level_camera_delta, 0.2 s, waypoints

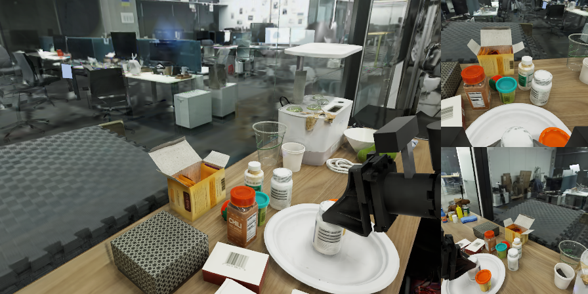R 185 291 394, -67 32 67, 71 0 71, 36. Camera 374, -1 39 92, 100 1 0

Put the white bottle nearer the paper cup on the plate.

R500500500500499499490
